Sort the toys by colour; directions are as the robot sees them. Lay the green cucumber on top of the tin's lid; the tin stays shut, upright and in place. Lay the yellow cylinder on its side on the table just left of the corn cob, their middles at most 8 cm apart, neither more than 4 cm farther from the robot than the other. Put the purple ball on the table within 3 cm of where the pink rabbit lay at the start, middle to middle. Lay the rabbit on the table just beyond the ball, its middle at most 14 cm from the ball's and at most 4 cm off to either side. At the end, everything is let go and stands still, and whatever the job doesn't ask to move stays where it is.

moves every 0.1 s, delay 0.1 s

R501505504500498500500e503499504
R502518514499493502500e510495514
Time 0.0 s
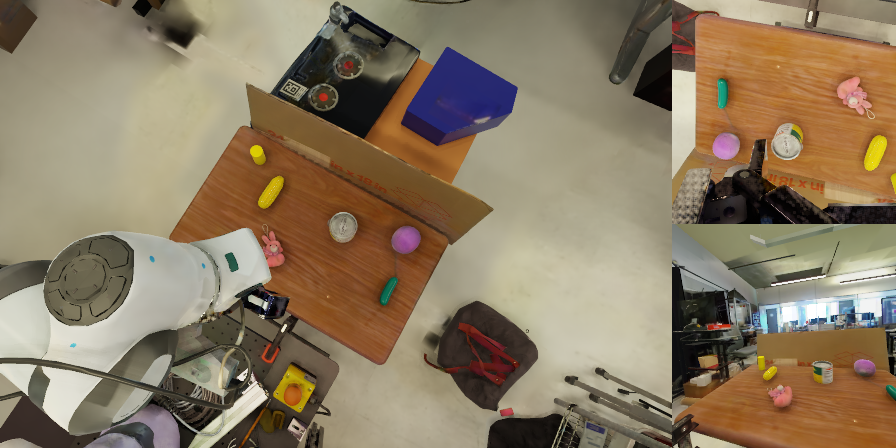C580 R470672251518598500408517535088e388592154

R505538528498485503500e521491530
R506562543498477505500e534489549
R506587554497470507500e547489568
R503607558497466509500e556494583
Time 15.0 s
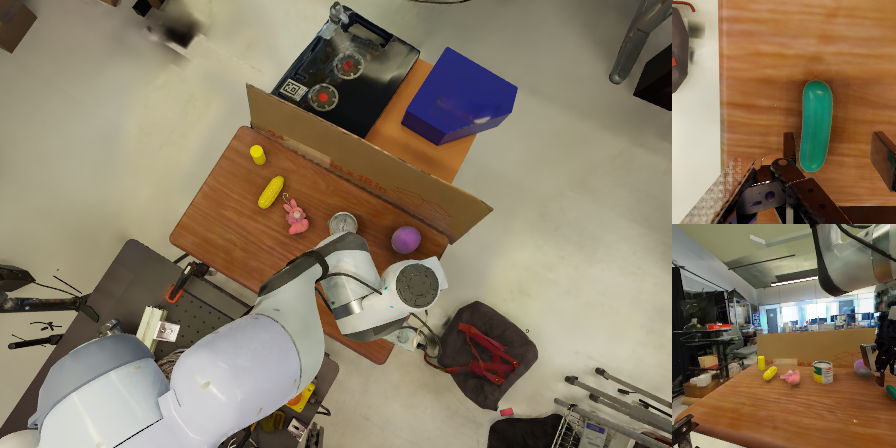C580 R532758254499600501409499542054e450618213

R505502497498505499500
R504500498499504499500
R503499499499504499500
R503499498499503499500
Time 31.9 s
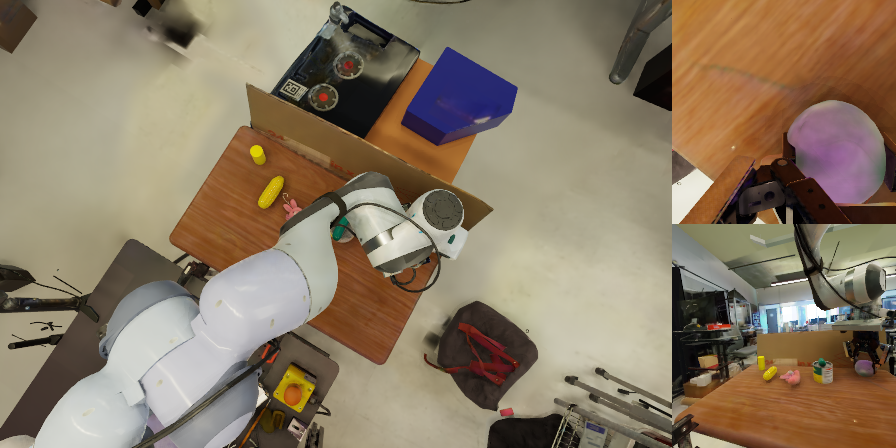C580 R546762283500600500471500596054e454641228

R499462499
R498447498
R496453496
R493464492498500502490
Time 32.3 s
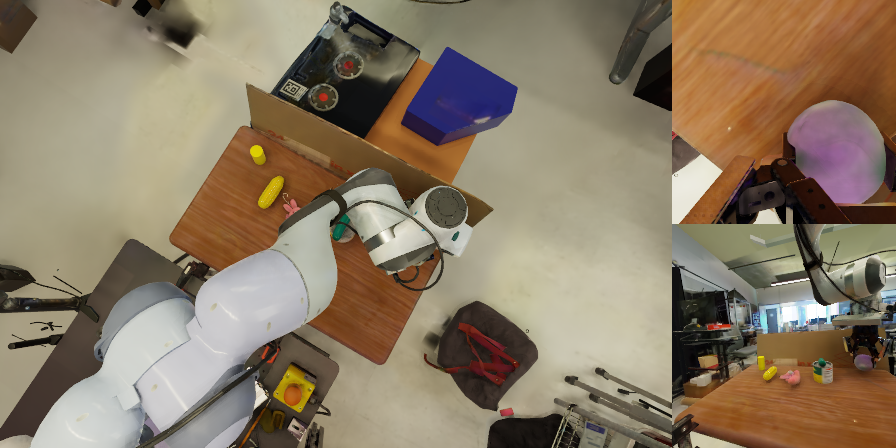C580 R547756285502600502470498596054e453639228

R492478489497500502490
R491489486496500502490
R491493485495500502490
R491493486496500502490
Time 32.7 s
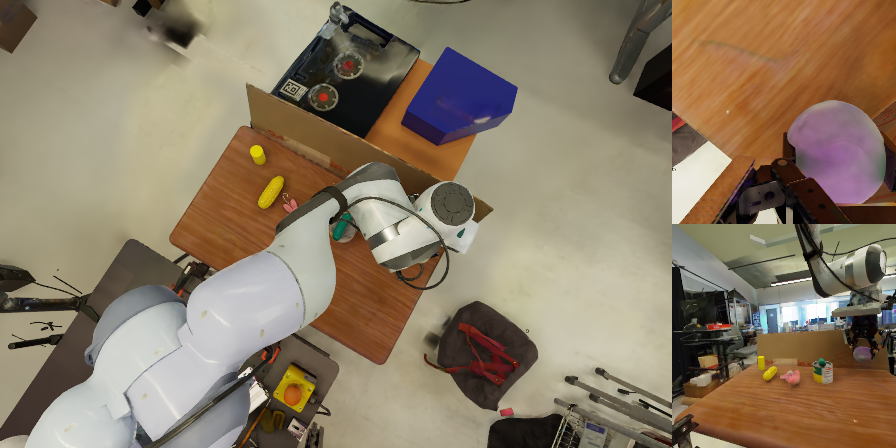C580 R547751286501600503471497596054e452636227

R493491488496500501490
R494491493
R496492496
R497496499
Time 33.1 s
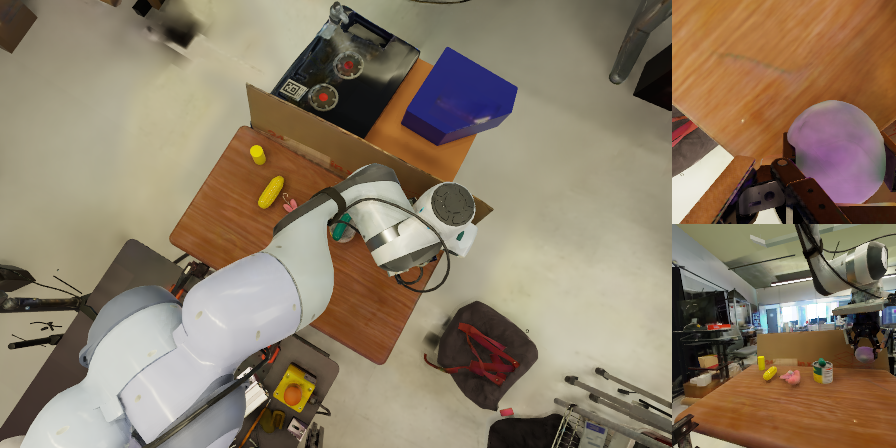C580 R546749283500600500470500595054e452635226

hold
R501502500
R502503500
R503502501
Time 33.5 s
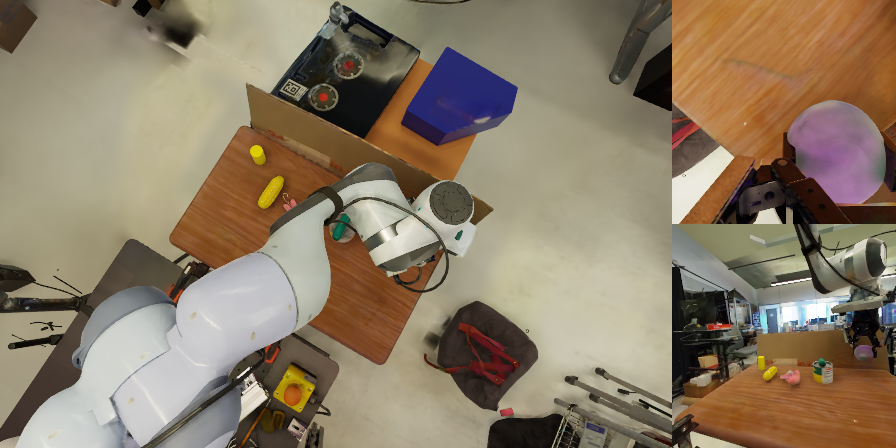C580 R545748282500600500470500595054e451633226

R503502502
R503502502
R503502502
R503502502
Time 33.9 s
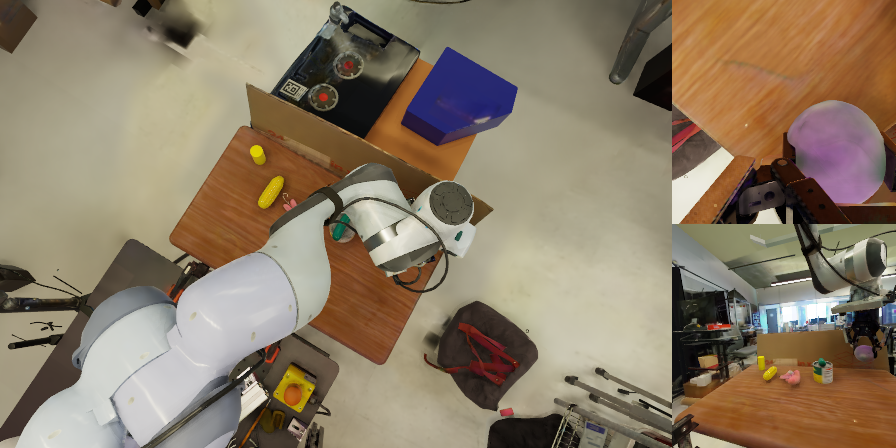C580 R545748282500600499471500596054e451633226

R503502502
R503502502
R496490502
R490479501
R476473500
R463469498
R451469494
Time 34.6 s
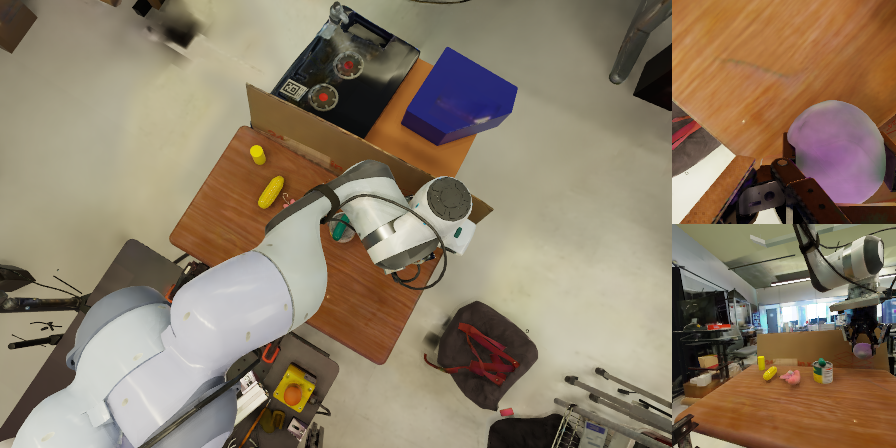C580 R543745283501600499471501596054e449631226

R444474492
R441479490
R440483488
R455488488
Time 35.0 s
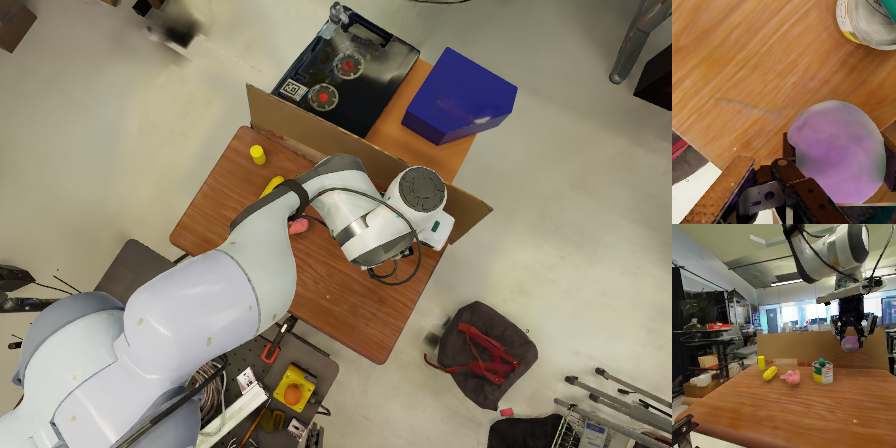C580 R530739284500600498470501596054e441621224

R455490487
R454492488
R449493488
R458493490
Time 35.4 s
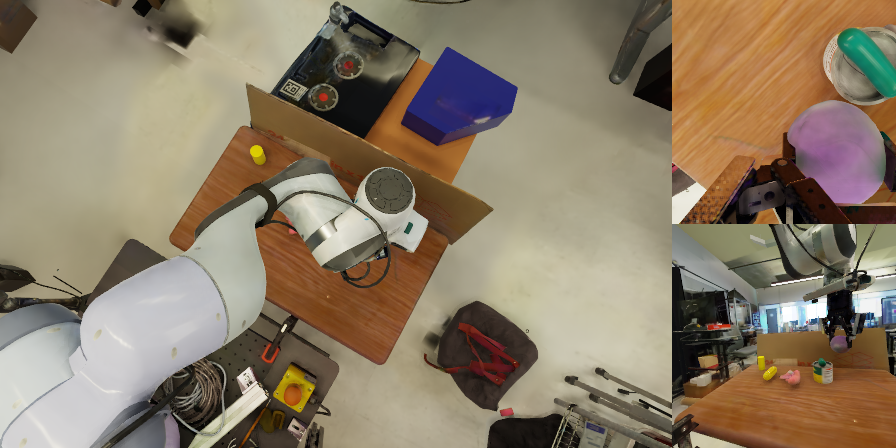C580 R518737283500600498471502596054e434614222

R456494490
R455494490
R450496489
R460496491
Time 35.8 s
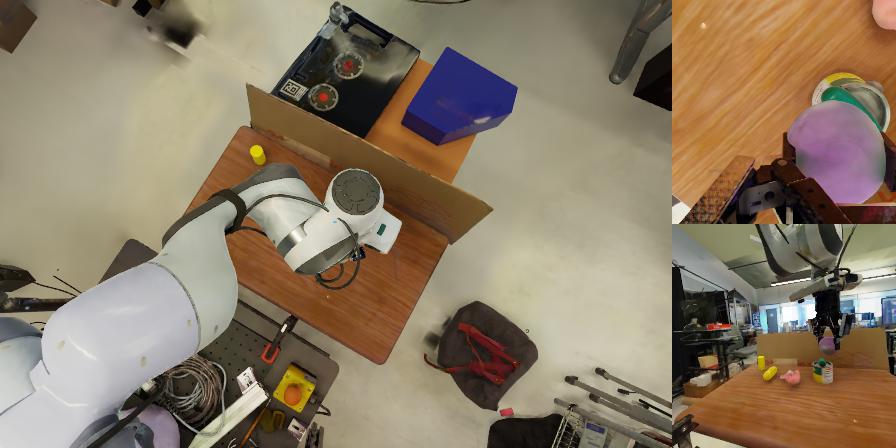C580 R507737282500600498471502596054e429609219

R458497491
R456499490
R451501490
R461500491
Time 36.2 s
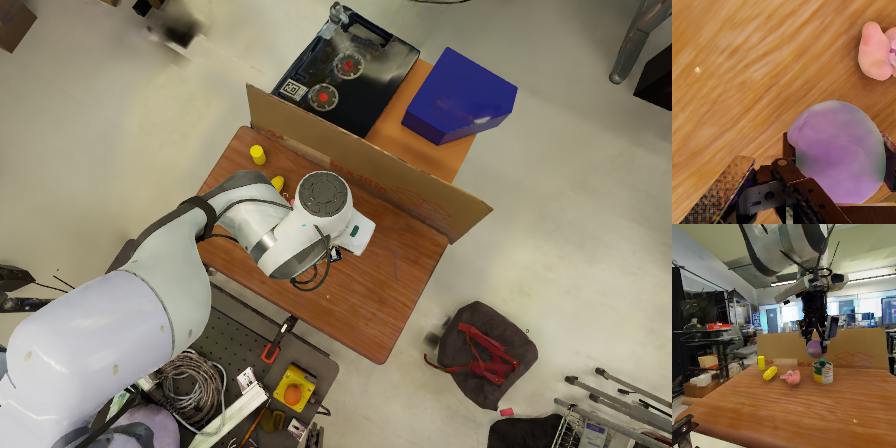C580 R495738281500600498471502596054e424605216

R460503491
R459506491
R454509491
R463506493
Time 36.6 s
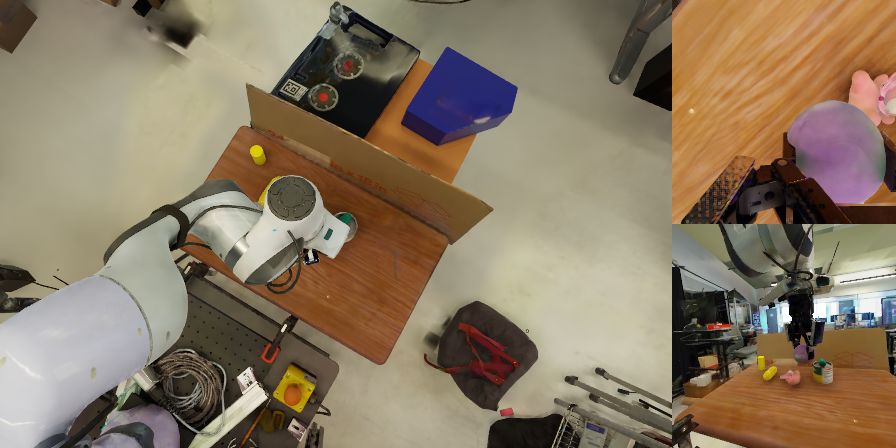C580 R485741280500600498471502596054e421603214

R462511494
R463515494
R461521494
R468516495
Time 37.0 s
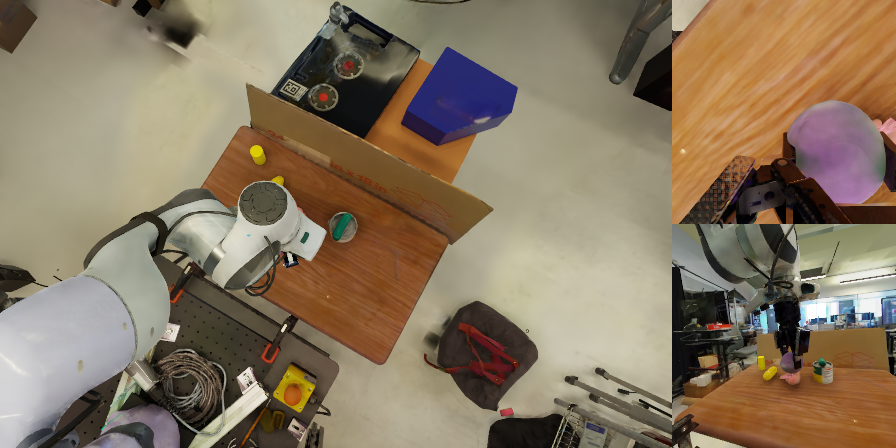C580 R474746280500600498470502595054e418602214

R475519496
R483521498
R488523499
R490524499
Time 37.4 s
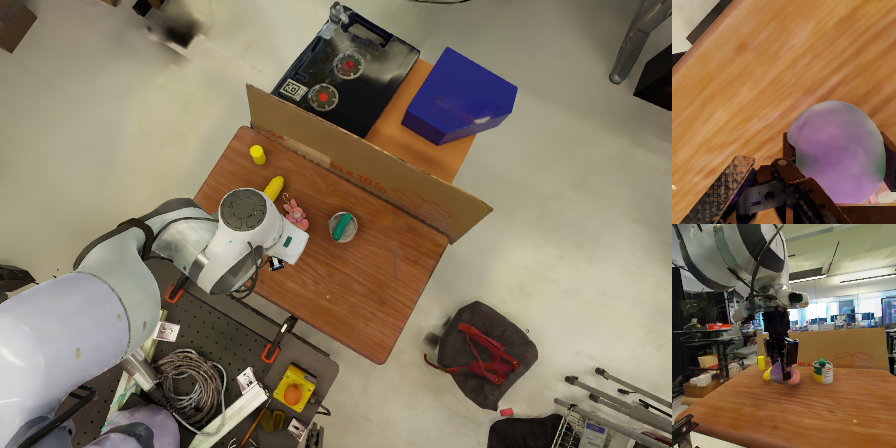C580 R467751278501600498470502595054e417603215

R491521500
R494518500
R496514500
R498512500
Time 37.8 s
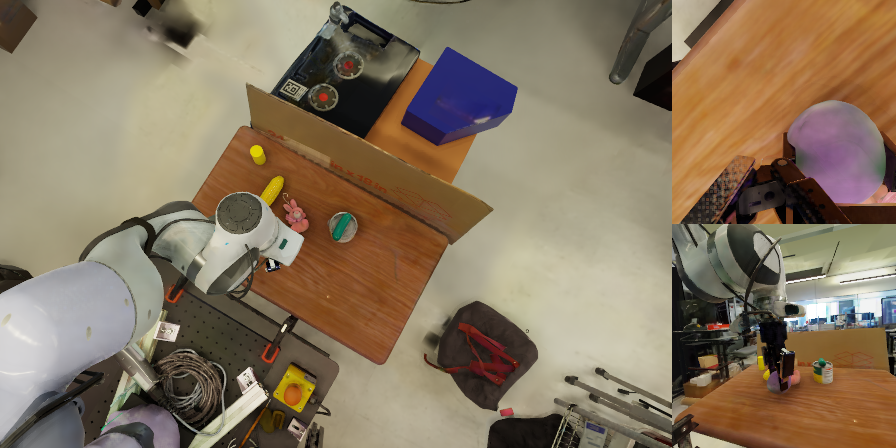C580 R465757278501600497471503596054e417605219

R499511500
R499511501503499501490
R500510501503499501490
R500508501503499501490
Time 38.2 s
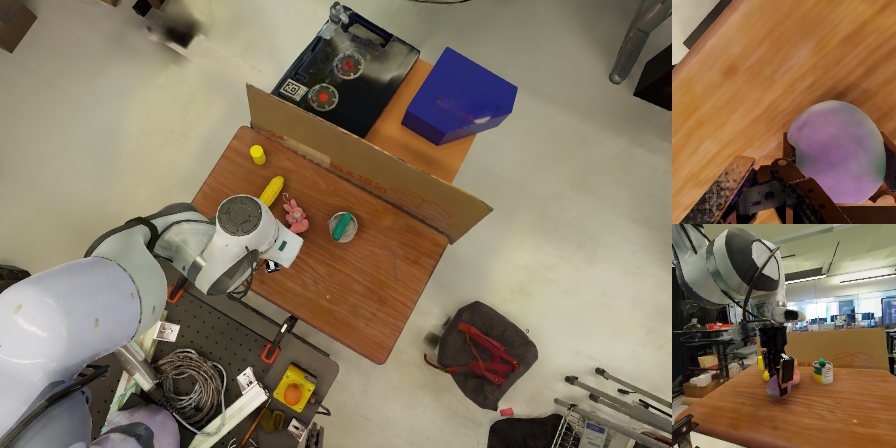C580 R465760278501600498471503596054e418606221

R500506501502499501534
R500503502502499501534
R500502503502499501534
R500501503503499501526
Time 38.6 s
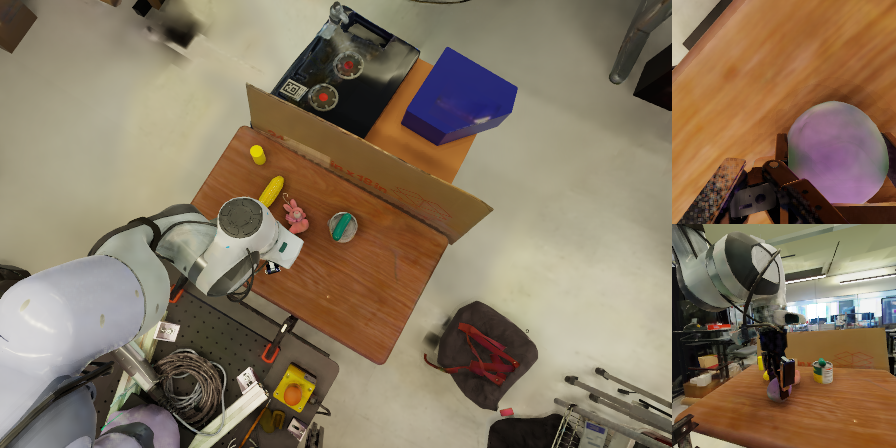C580 R465761278501600498471503596067e418607222

R500501503503499501517
R500501502502499501508
hold
hold
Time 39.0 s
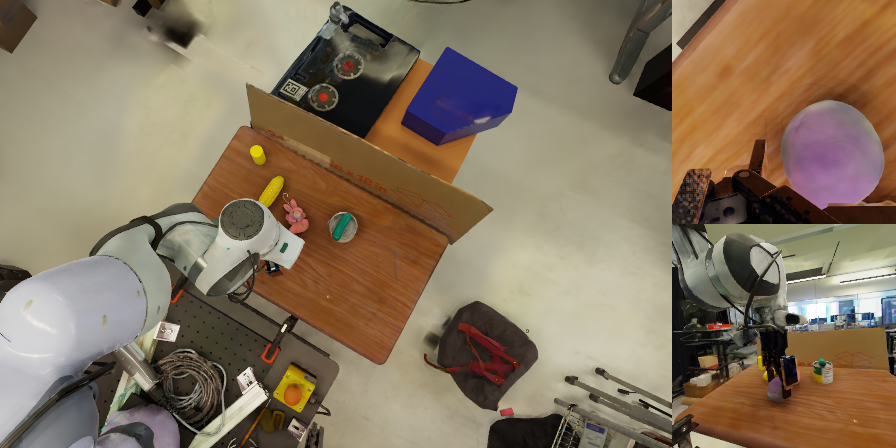C580 R465762278500600500471501596089e419607222

hold
hold
hold
hold
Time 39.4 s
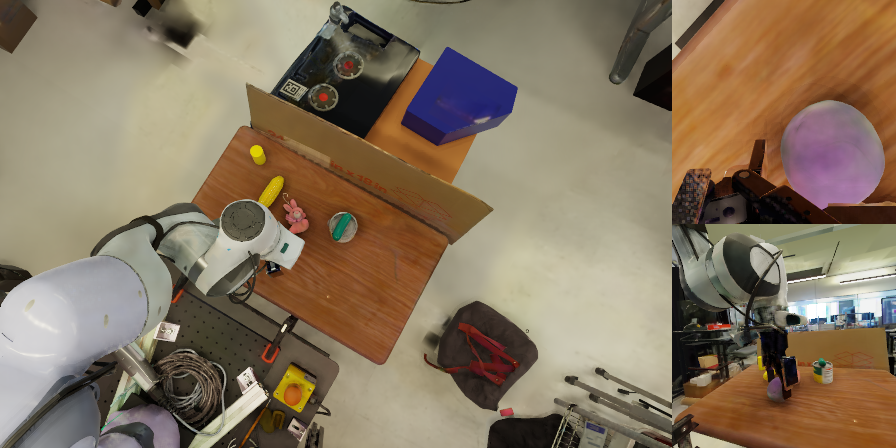C580 R465762278500600500470500596089e419607221

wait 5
R500487500
R500475500
R499455501500500499500
R498438502500501498500
R489443512501504493472
R481456522502507489472
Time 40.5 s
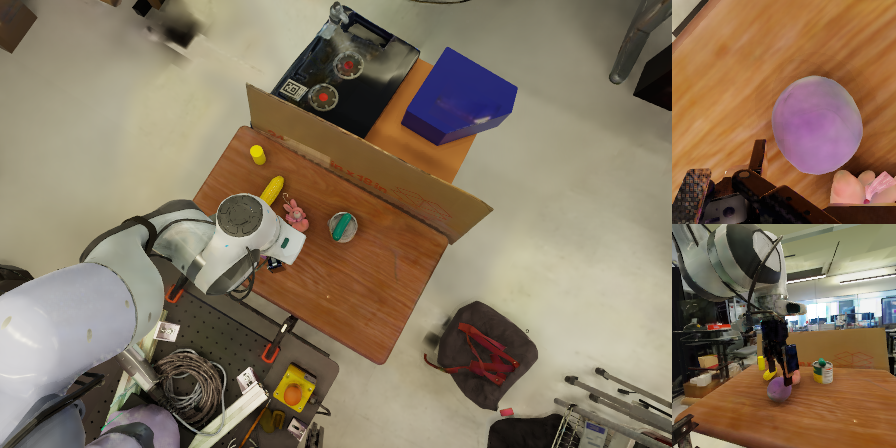C580 R467753282503600502470499595087e416604218

R477474521501507489475
R475489526501508487485
R481496531502509485495
R488499529503509485500
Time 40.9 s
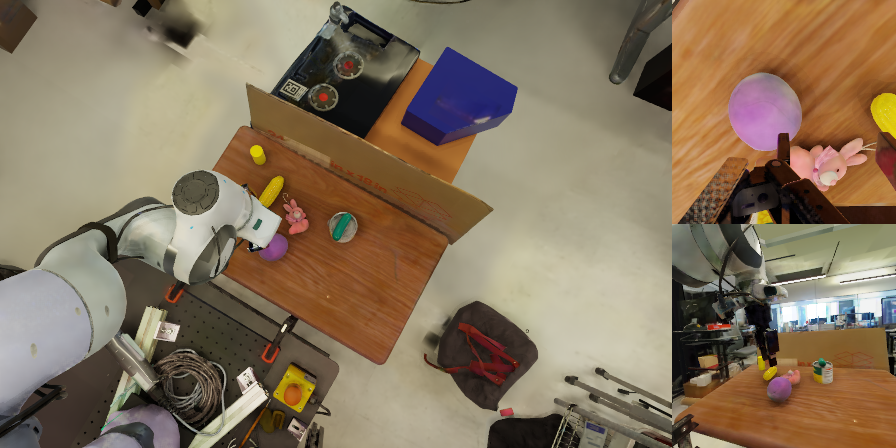C580 R461744290514599504475499597060e410601214

R491501535503509483500
R493503540502509482500
R496502539502508483500
R496503543502508481500
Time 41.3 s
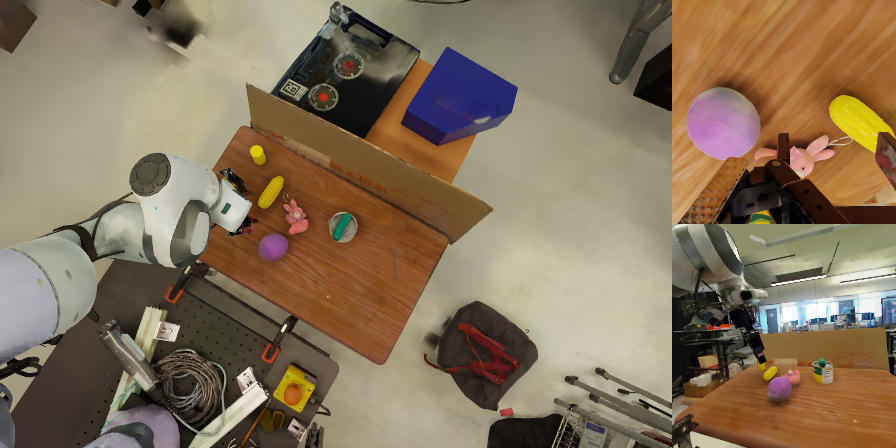C580 R455744300527596506482499598060e401603219

R497504545501509480500
R500503540501509481500
R499503542500509480500
R499502544500509478500
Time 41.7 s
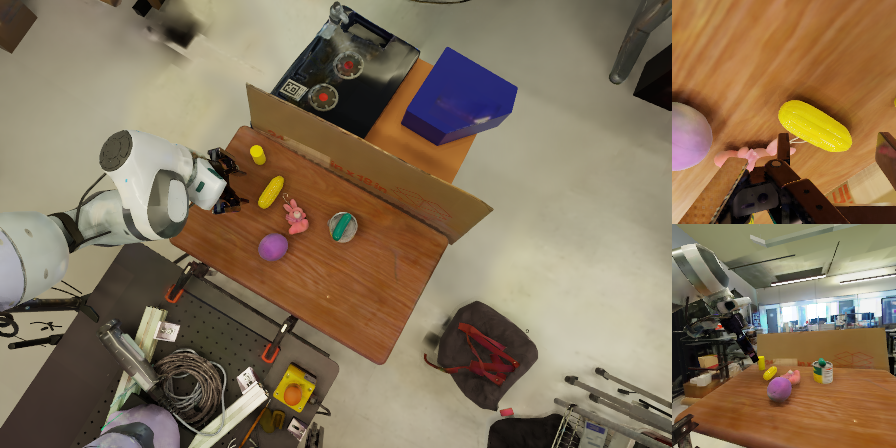C580 R450746311540591506489498599060e390611228

R501500540499509479500
R501499540499508480500
R503498536499508481500
R505497532500507483500
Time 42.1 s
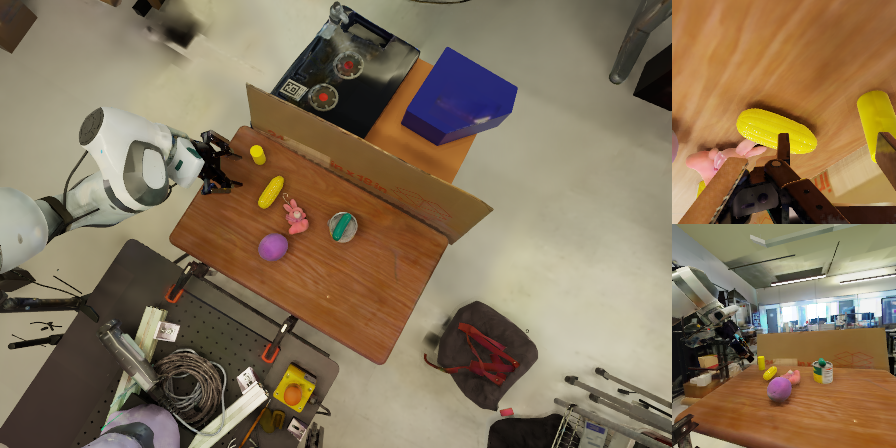C580 R447749322554584503495500600060e379621234

R506495528500506485500
R506494523500505486500
R506493519500505488500
R506493516500505489500
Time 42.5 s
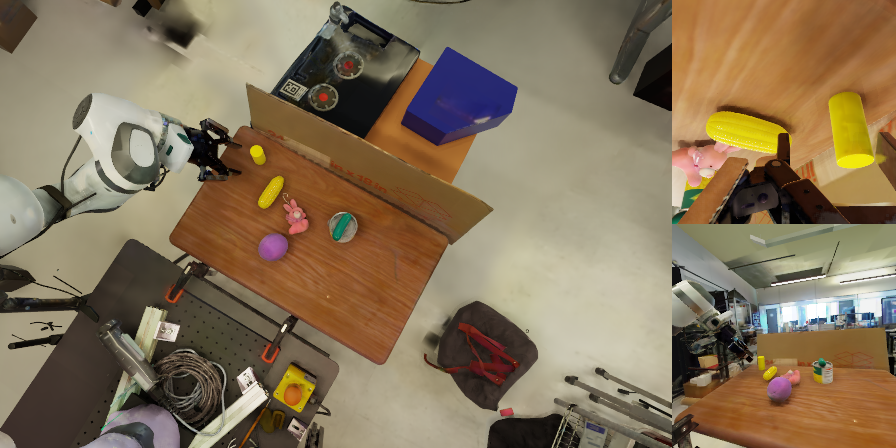C580 R447751329562579500499501600060e374630239

R506493514500505490500
R506493513500505491500
R506493513500504491500
R505493512501504492500
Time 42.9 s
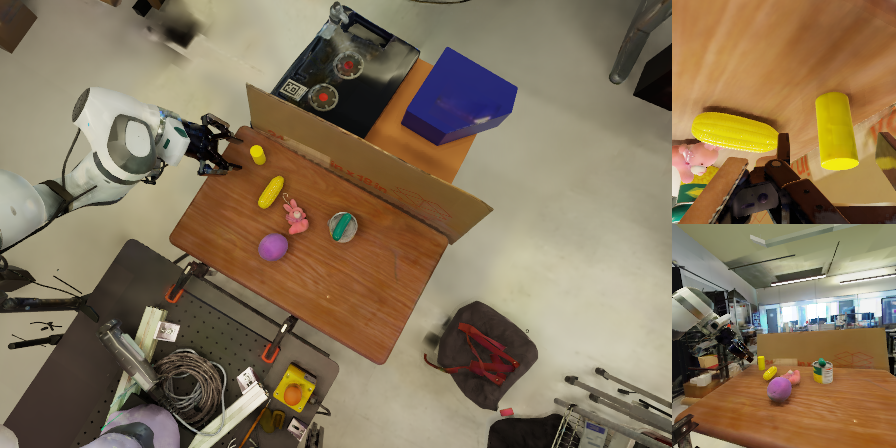C580 R447752332566575498501501600060e372635241

R505492509501504493500
R505491506501504494500
R504489504500503495500
R504488503500503496500
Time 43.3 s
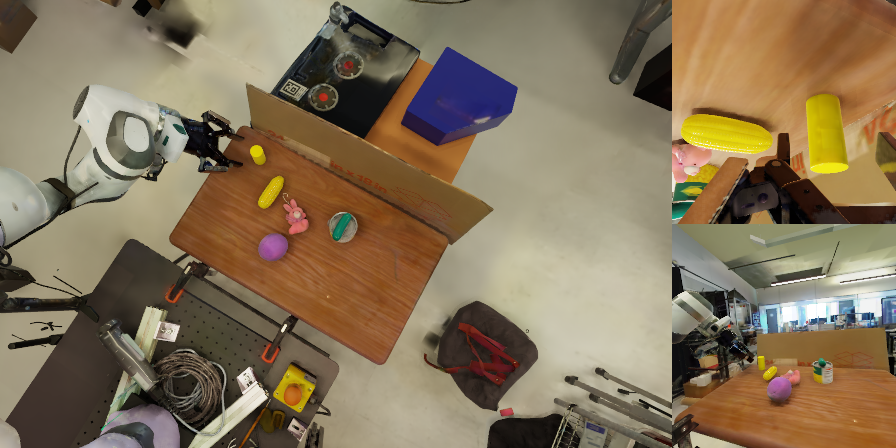C580 R447753334568573498502501600060e371639242

R503488502500503496500
R503488501500503496500
R503490502501502496500
R501494501501501497500
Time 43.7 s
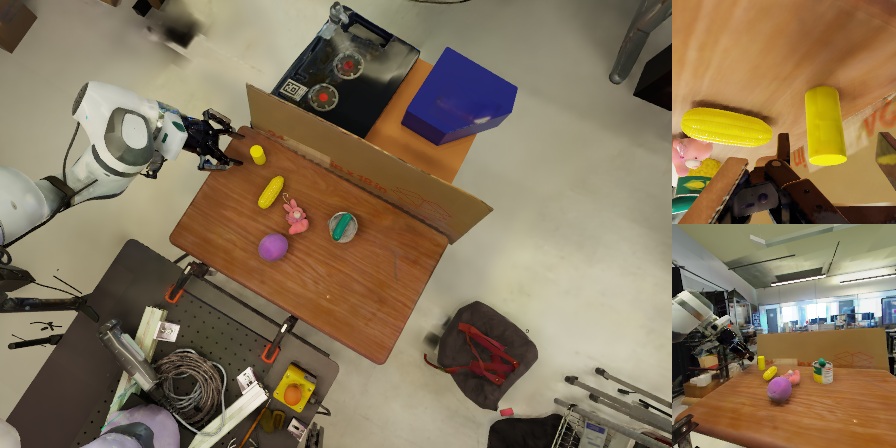C580 R448751335569572497504501600060e371639242

R501497500
hold
hold
hold
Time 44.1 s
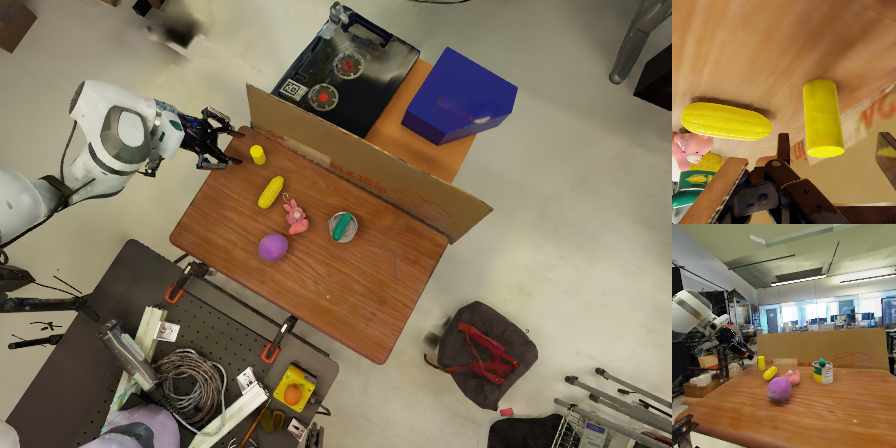C580 R448750335571571497505500600060e370639242

hold
hold
hold
hold
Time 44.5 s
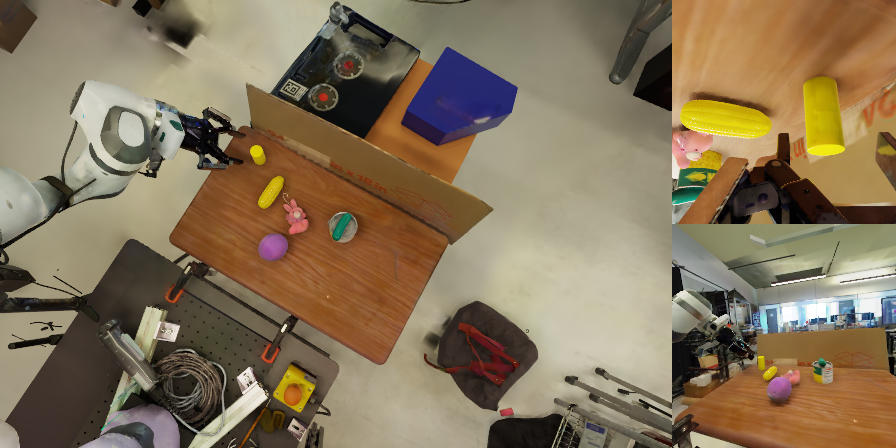C580 R449750335571570497505500600060e370640242

hold
R505507500
R510513500
R517520500
R522526501
R520526504
R517524506
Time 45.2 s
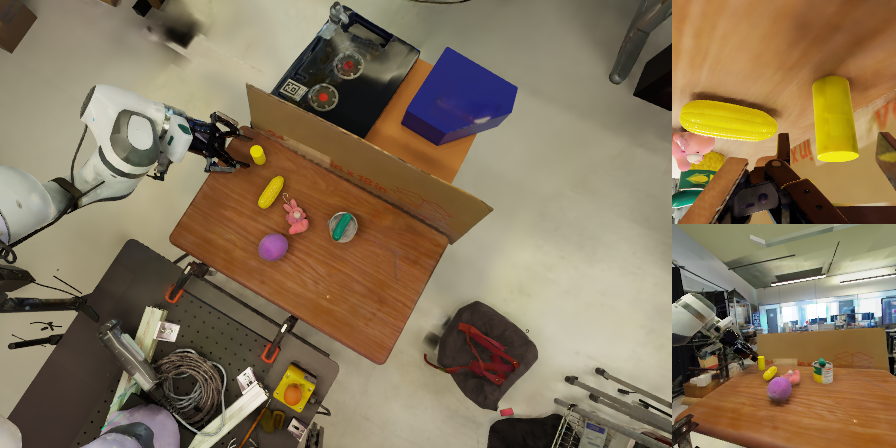C580 R453753333572569495506501600060e371642244

R509519507
R504515508501499503500
R500511508501499503460
R498509508502499503460
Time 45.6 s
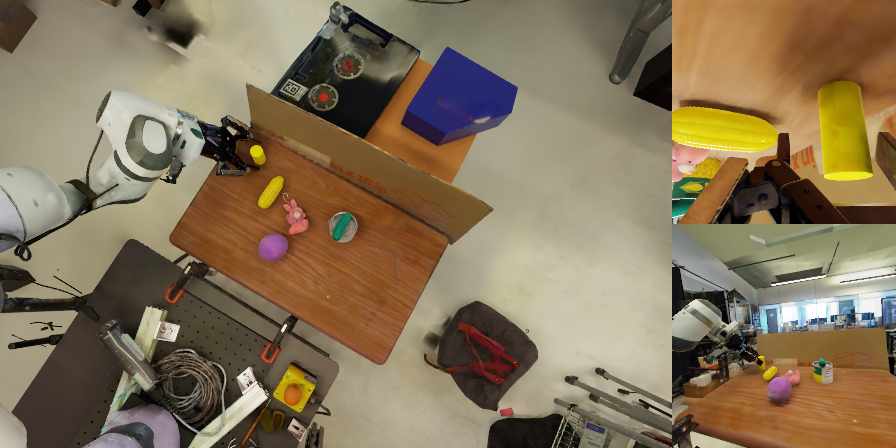C580 R457757333573568495506502600059e373645246

R497508507501499503460
R497508506501499503460
R498508505501499503463
R498508504501499503471
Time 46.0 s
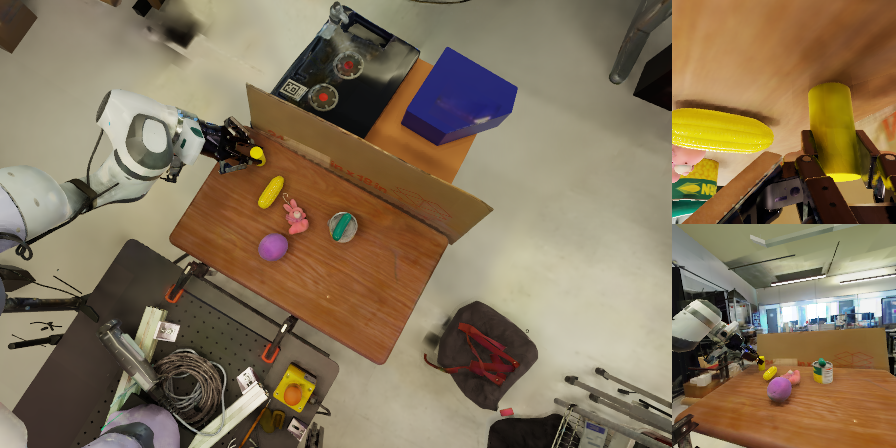C580 R457757334573568495505501600030e373645246

R498508504501499503471
R498508503501499503471
R498508502
R497508501
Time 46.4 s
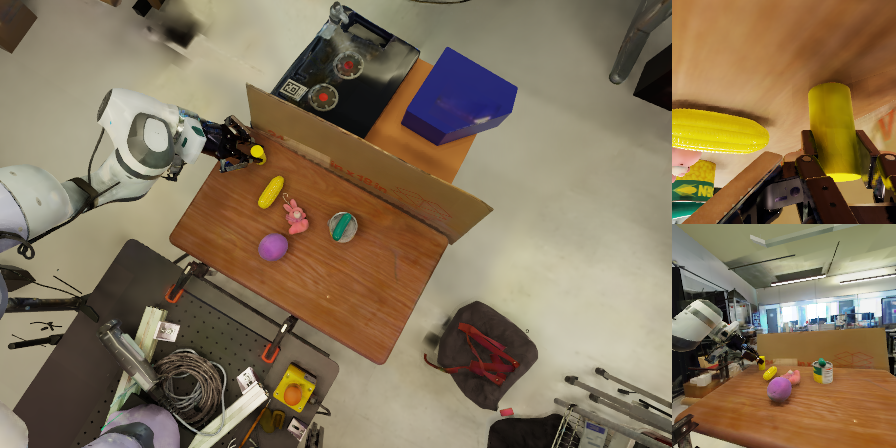C580 R458757335572569496505500600030e374645246

R496508500
R496508499
R496496499
R496485499
R496469499
R497453497
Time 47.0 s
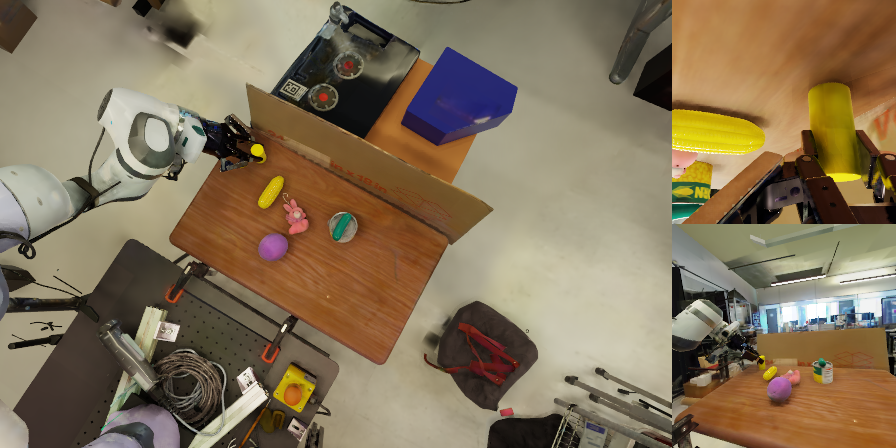C580 R458756336572569497505499600030e374645246

R498455495
R499463491
R499475485497502500490
R499484483496502499490
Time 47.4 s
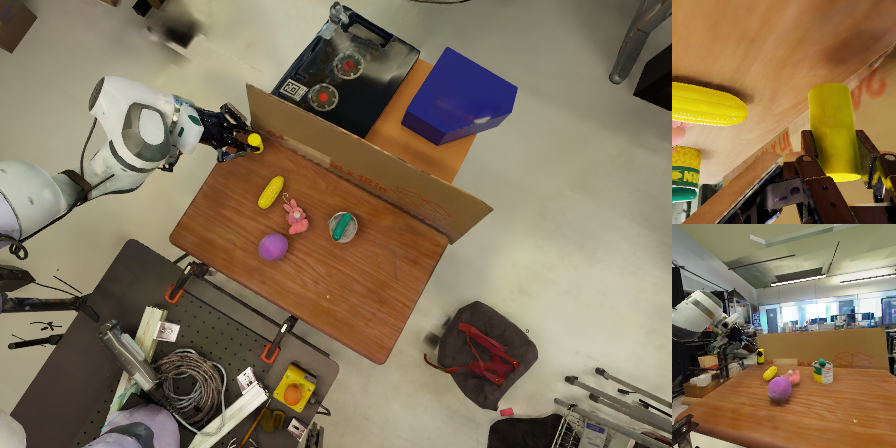C580 R457749339570571500503497600030e375640245

R500488483496502499490
R499488484496502499490
R499488487497501499490
R499489491
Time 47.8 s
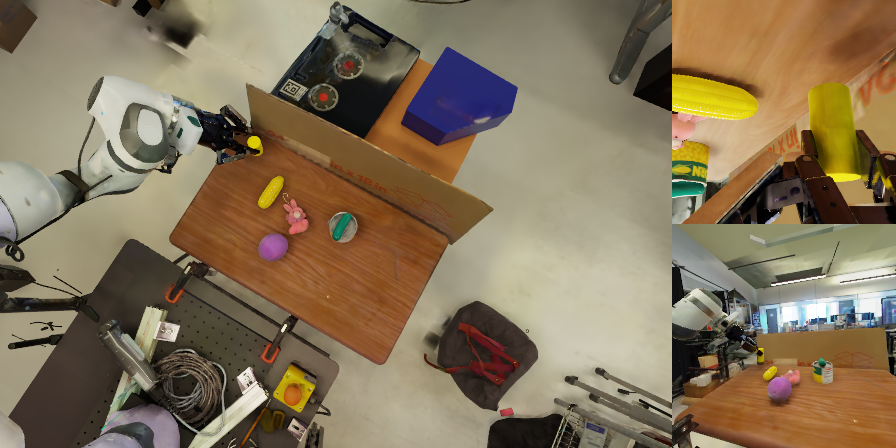C580 R457747336571571498504499600030e375639244

R499492495
R500496498
R501500500
R502502501
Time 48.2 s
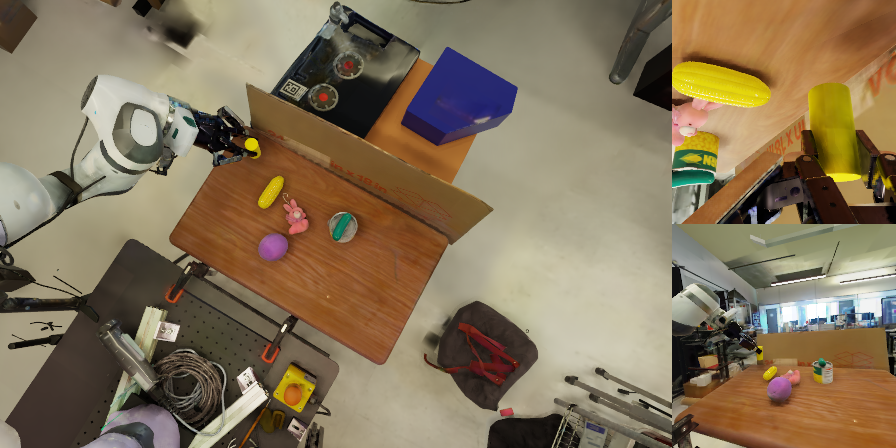C580 R456745334571571496505500600030e373636242

R502502502
R501502503
R501501504
R501501504
R501501504
R501501504
R501501504
R500498499501501507490
R498495494501502516490
R496493489501504523490
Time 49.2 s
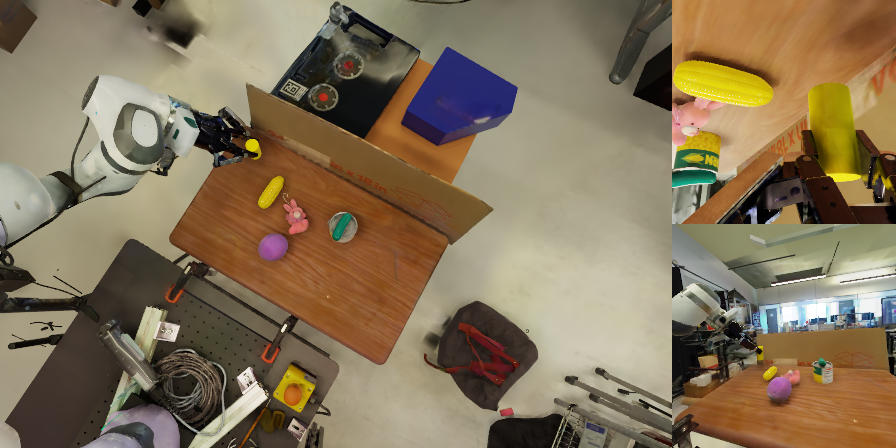C580 R457745334570572496505501600030e375635242

R493490484502504529490
R490489480503504531490
R486489476504504532490
R483492474504504532490
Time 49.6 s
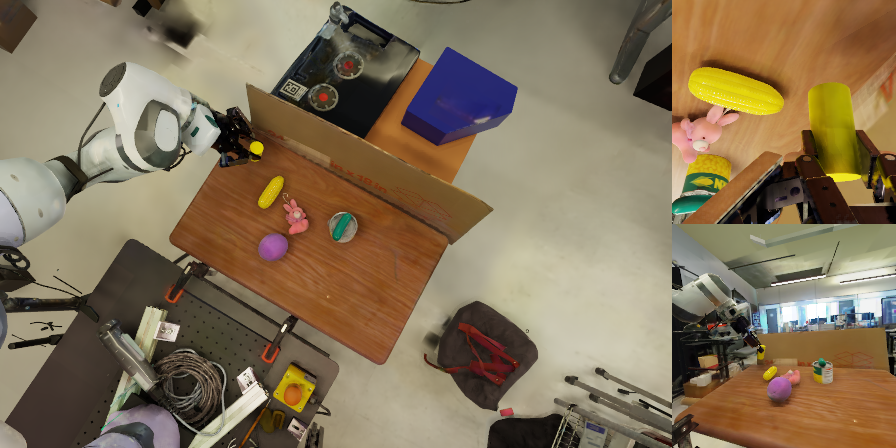C580 R458743331551586494510501600030e385627240

R481495473504504532490
R481499473505504531490
R482502473504504531490
R483507475504504530490
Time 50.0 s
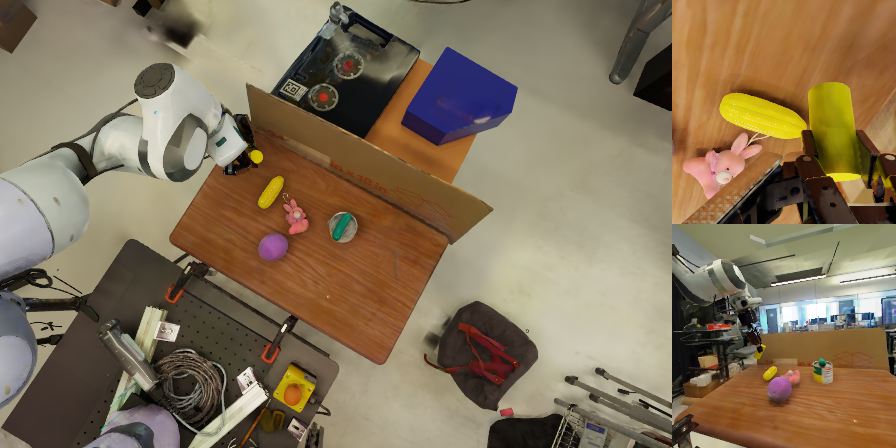C580 R457742326524597497514500599030e398618236

R483510476504504530490
R484512479504505529490
R484514481504505529490
R485515485505505529490
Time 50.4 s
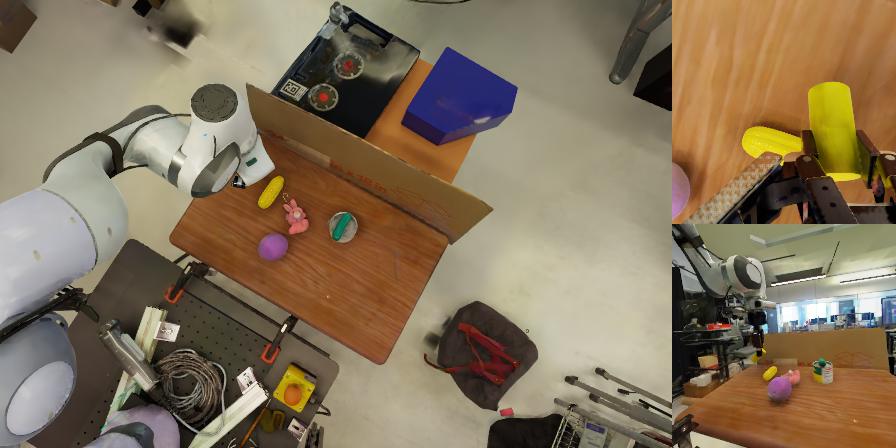C580 R455746321496600501519499598030e410615233

R485516488505505529490
R487517491505505529490
R489519494505504528490
R491522499506504528490
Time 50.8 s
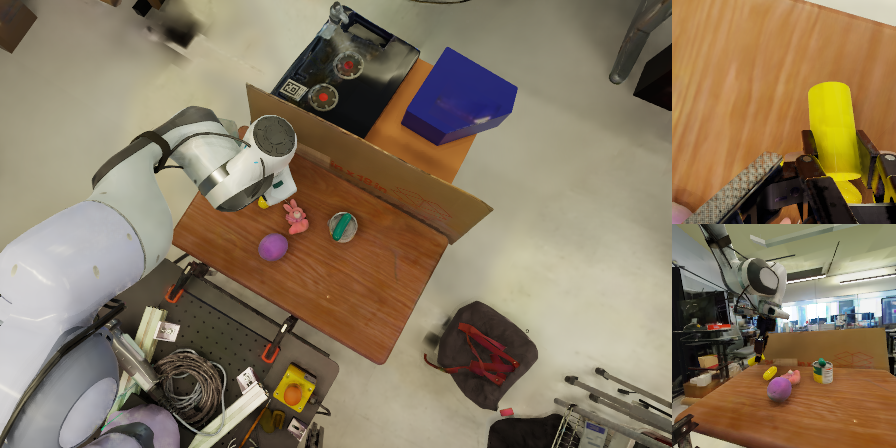C580 R452749317468594508523499597030e420617231

R492524502506505528490
R493525504506505528490
R494524505506505526490
R495519506504504521490
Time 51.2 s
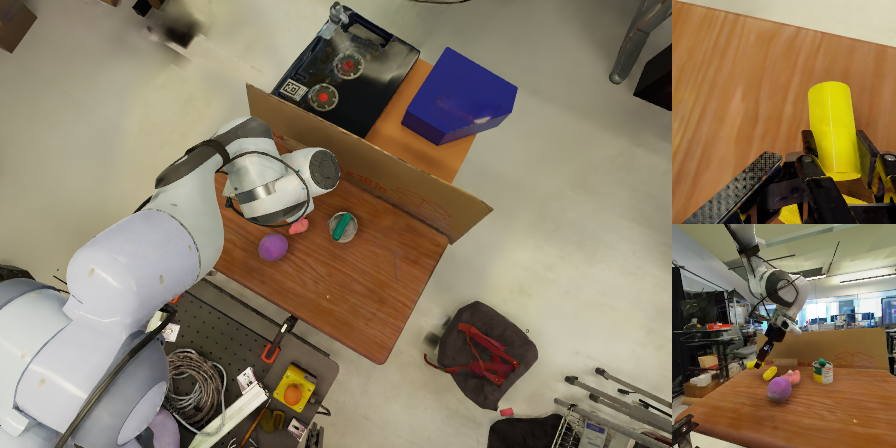C580 R451754315445582516527499596030e431622232

R495517507503503514490
R494514507501502509490
R492512507500501506490
R491512506499501505490
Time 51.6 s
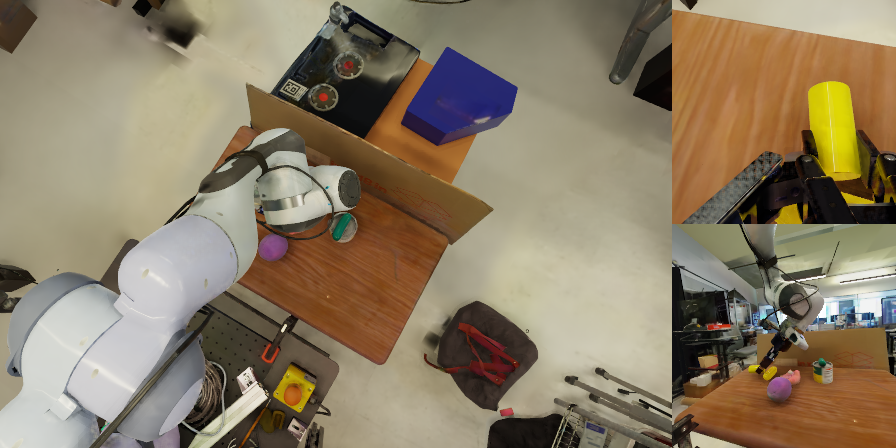C580 R452759315436574521530498595030e438629233

R492511504499501505490
R494510502499501505490
R495510501499501504490
R496508501499501504523
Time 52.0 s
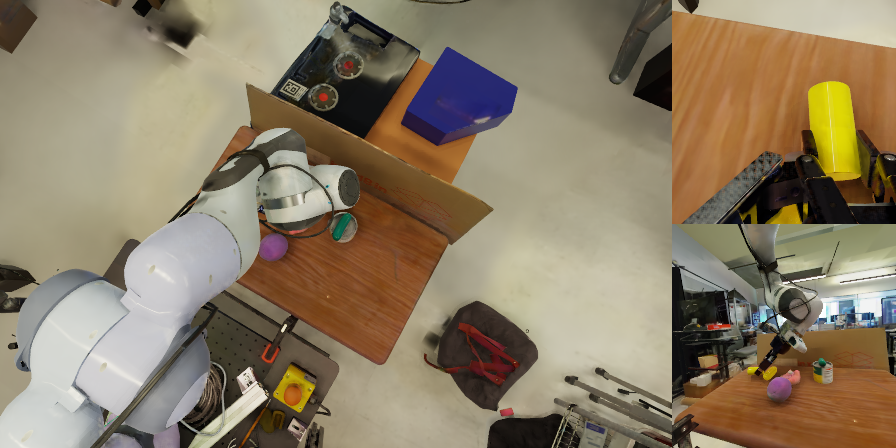C580 R451761316435573521529499596030e439631234

R496506501499501504523
R495504501499501503523
R495504501499502503514
R495504501499502503505
